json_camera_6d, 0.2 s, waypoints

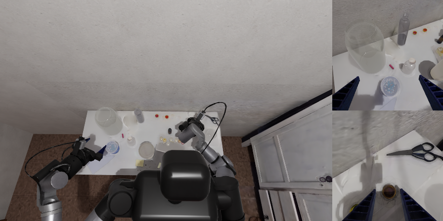R 243 85 1234, 40 -23 88, 82 52 -24, 43. L -384 180 922, 31 -46 83, 92 36 -15, 103. Camera 1208, 0 -40 -92
{"right": {"position": [0.243, 0.085, 1.234], "rotation": [0.406, -0.821, -0.402, 0.820, 0.521, -0.236], "gripper": 0.043}, "left": {"position": [-0.384, 0.180, 0.922], "rotation": [0.228, -0.816, -0.531, 0.922, 0.356, -0.152], "gripper": 0.103}}

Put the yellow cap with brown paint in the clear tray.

{"right": {"position": [0.242, 0.091, 1.234], "rotation": [0.401, -0.838, -0.371, 0.840, 0.498, -0.217], "gripper": 0.043}, "left": {"position": [-0.384, 0.180, 0.922], "rotation": [0.228, -0.816, -0.531, 0.922, 0.356, -0.152], "gripper": 0.103}}
